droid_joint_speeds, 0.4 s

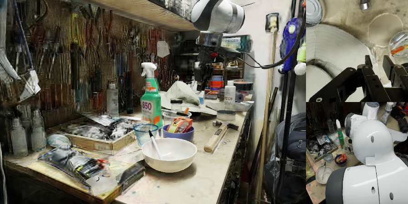R joints -9 16 -30 -109 17 132 -36, 534 -380 158, 17 -4 -98, 22 98 0, 25. Camera 306 488 266, 46 -87 -19, -89 -46 -2

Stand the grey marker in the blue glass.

[0.15, -0.10, 0.06, -0.23, -0.06, 0.25, 0.31, 0.72]
